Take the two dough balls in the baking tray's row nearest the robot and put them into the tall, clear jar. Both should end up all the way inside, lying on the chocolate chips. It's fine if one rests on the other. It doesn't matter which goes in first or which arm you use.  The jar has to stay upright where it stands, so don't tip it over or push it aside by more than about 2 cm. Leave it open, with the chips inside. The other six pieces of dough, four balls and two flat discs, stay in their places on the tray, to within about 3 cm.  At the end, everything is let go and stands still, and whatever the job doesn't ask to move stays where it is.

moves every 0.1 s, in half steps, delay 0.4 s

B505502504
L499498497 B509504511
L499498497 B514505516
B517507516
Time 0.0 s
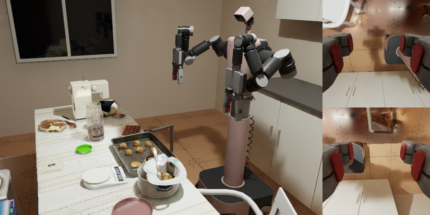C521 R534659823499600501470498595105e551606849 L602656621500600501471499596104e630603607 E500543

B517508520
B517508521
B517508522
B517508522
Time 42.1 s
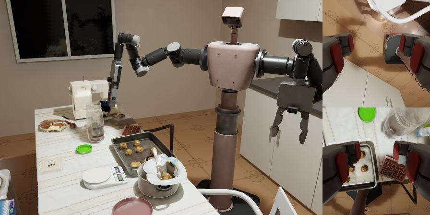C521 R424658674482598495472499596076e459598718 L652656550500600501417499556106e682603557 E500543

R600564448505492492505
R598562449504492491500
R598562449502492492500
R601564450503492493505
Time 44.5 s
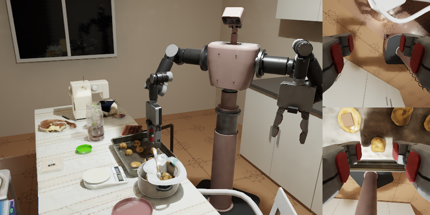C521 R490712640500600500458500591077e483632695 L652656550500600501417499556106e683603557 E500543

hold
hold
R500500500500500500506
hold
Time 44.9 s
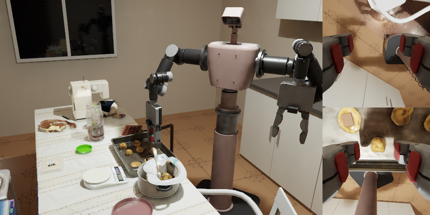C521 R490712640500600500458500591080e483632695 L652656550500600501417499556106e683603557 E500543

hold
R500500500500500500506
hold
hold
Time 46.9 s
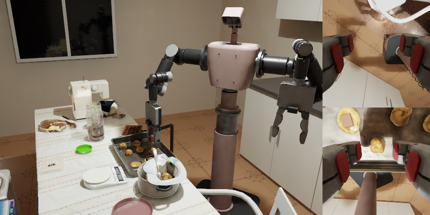C521 R490712640500600500458500591078e482631695 L652656550500600501417499556106e683603557 E500543

hold
hold
R502500499500500500507
hold
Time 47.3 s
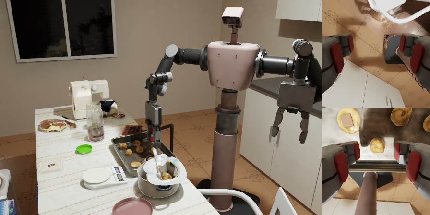C521 R490712640500600500458500591079e482631695 L652656550500600501417499556106e683603557 E500543

hold
R500502500500500500506
hold
hold
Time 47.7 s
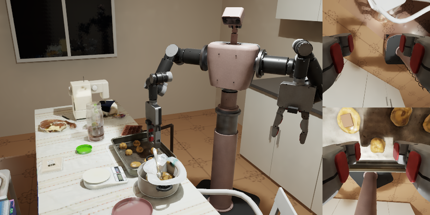C521 R490712640500600500458500591076e482631695 L652656550500600501417499556106e683603557 E500543

R499514506500498500494
R498530508500498500488
R501540509
R499542506
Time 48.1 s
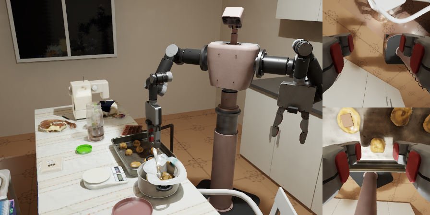C521 R490712640500600500458500591078e483632695 L652656550500600501417499556106e683603557 E500543

R499538506
R499530503
R501522502502500499506
R500516500
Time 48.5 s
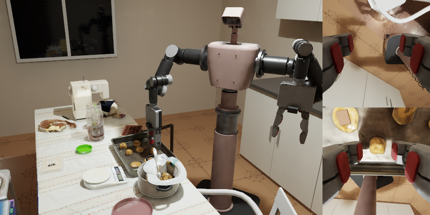C521 R490717641500600500457501590067e483634697 L652656550500600501417499556106e683603557 E500543

R500510500
R500508500500500500507
R500504500500500500460
R500502500500500500460
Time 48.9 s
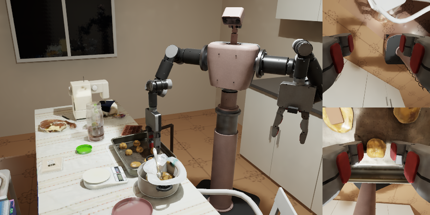C521 R489723641500600500457500591063e484635699 L652656550500600501417499556106e683603557 E500543

R500502500500500500496
hold
R500500500498500501510
hold
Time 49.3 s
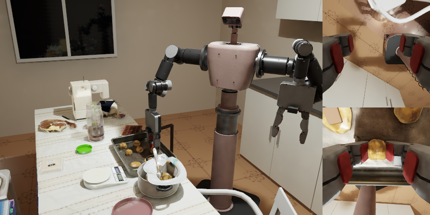C521 R489724641501600501458500591026e484636699 L652656550500600501417499556106e683603557 E500543

R501500502500500500506
hold
hold
hold
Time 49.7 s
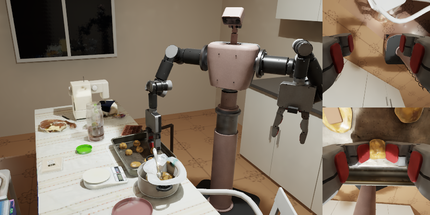C521 R490724641500600500457500590019e484636699 L652656550500600501417499556106e683603557 E500543

hold
hold
hold
hold
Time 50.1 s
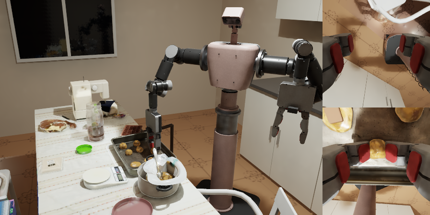C521 R490724641501600500457500590020e484636699 L652656550500600501417499556106e683603557 E500543

R500486500
R500472500
R501454497
R501442497
R500450496
R500462496
R499480498
R499494498
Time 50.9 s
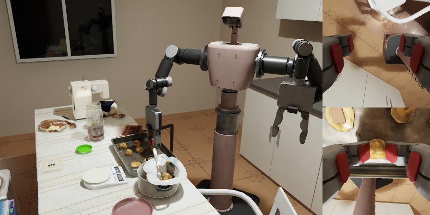C521 R490718642500600501457499590020e483634698 L652656550500600501417499556106e683603557 E500543

hold
hold
R492476503
R487454506
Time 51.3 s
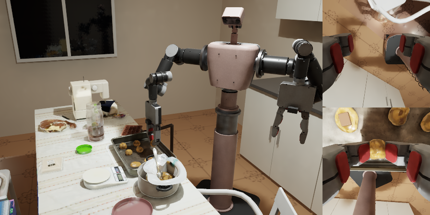C521 R489711642500600500457500590020e482632696 L652656550500600501417499556106e683603557 E500543

R470436512499500503500
R453428520498502504500
R429428531497506507500
R411432540497506507500
R405436544497506507500
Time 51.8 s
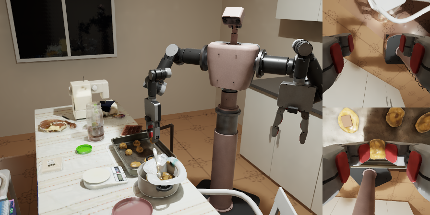C521 R488705643500600501457500590020e480629695 L652656550500600501417499556106e683603557 E500543

R404436547496506509500
R404436547496506509500
R404438546497508507500
R404438546497508507500
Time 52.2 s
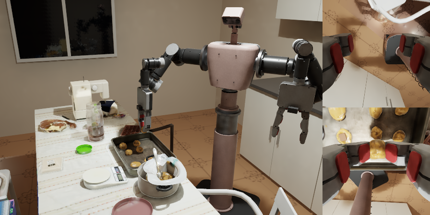C521 R472690650496600499460499592020e473622699 L653656550500600501417499556106e683603557 E500543

R404436546497506507500
R404436546498506508500
R404436546496508509500
R402438548495508508500
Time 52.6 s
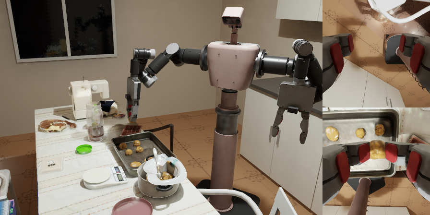C521 R452677660490599497464499593020e465614707 L653656550500600501417499556106e683603557 E500543

R403440549497508507500
R400446551497508507500
R398452552498506508500
R395468555498508508500
